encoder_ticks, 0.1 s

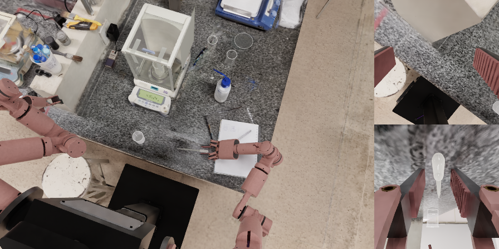R joints -72 83 117 -69 48 107 71, 392 -223 23, -13 67 -73, -98 -19 -1, 29. L joints -138 -121 59 -139 59 135 10, 334 454 200, 32 3 -95, 62 -76 18, 81. Camera 169 -216 1220, 26 9 -96, 32 -95 0
1226,2987,3380,1260,2589,3267,2856,29,483,669,2725,468,2715,3586,2165,81

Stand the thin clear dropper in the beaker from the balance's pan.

1232,2985,3375,1274,2584,3263,2851,30,483,669,2725,468,2715,3586,2165,81
